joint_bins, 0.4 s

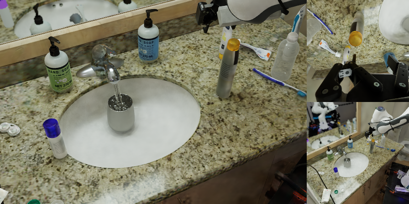R joints 2 -15 -22 -138 -21 143 30, 500 -204 224, 27 -22 -94, 59 80 -2, 74. Camera 82 532 771, 47 -53 -71, -75 -66 0

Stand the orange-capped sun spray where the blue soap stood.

130 121 117 133 138 101 93 219
